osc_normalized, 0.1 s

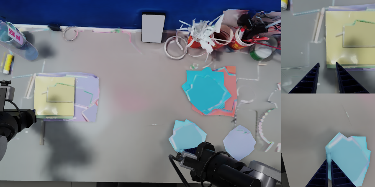R 158 -171 54, 14 46 -88, 96 -27 1, 8. L 290 376 60, 34 1 -94, 3 -100 0, 37. Camera 286 13 852, 9 -3 -100, 2 -100 3

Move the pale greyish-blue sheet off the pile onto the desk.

[-0.051, 0.024, -0.022, 0.007, 0.006, 0.026, 1.00, 0.000, 0.000, 0.000, 0.000, 0.000, 0.000, 0.30]
